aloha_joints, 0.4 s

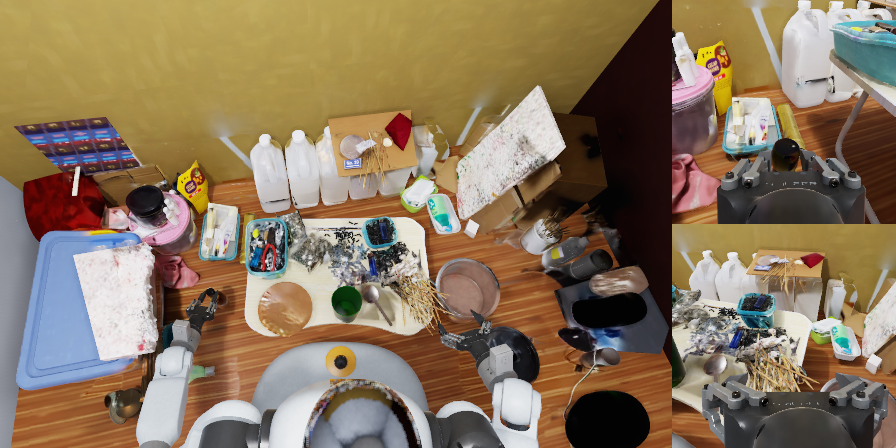R joints -120 75 70 137 18 -32 -36, 299 -321 459, 78 22 -59, 27 -96 1, 102. L joints 91 -50 -32 -80 -36 -4 15, 431 441 223, 86 -13 -50, -15 -99 0, 34. Camera 46 39 1593, 43 -2 -90, 0 -100 2
[1.591, -0.873, -0.555, -1.403, -0.627, -0.070, 0.254, 0.33, -2.095, 1.314, 1.227, 2.385, 0.323, -0.561, -0.635, 1.00]

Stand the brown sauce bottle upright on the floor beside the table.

[1.544, -0.913, -0.539, -1.318, -0.585, -0.102, 0.287, 0.00, -2.095, 1.314, 1.227, 2.385, 0.323, -0.561, -0.635, 1.00]
